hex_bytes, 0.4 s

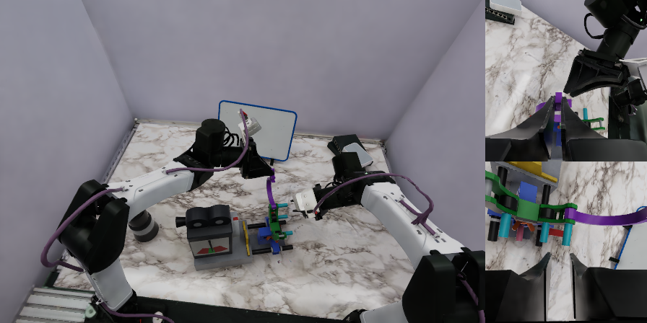R 175 647 364, -79 60 9, -28 -49 83, 23. L 93 558 428, 98 14 11, 17 -44 -88, 7. Camera 810, 2 78 63, 100 -3 0

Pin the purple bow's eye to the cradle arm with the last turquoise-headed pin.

806809800800800800BD58037A68347987C3754FFF
